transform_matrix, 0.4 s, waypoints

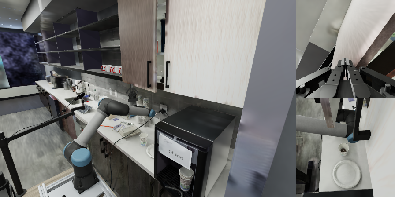R 617 210 606, 17 24 96, 81 -58 0, 1. Camera -248 -848 890, 69 66 -29, 69 -72 0
matrix: -0.556 0.814 0.170 0.617 -0.778 -0.581 0.240 0.210 0.294 0.001 0.956 0.606; gripper: 0.001

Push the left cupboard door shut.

matrix: -0.575 0.795 0.195 0.633 -0.753 -0.607 0.254 0.204 0.321 -0.001 0.947 0.607; gripper: 0.000
